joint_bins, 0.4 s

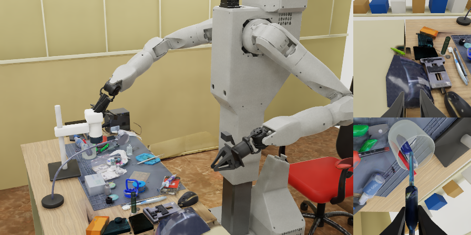R joints -62 -51 85 85 40 -4 47, 711 -281 169, 54 -1 -84, 60 71 37, 15. L joints -45 32 26 -121 39 19 3, 400 479 215, 91 0 -42, -1 -100 0, 18. Torso joints -240. Camera 1052 1681 908, -36 -87 -34, -92 38 0

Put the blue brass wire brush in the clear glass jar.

120 136 131 116 147 155 134 25 128 128 128 128 128 128 128 49 128
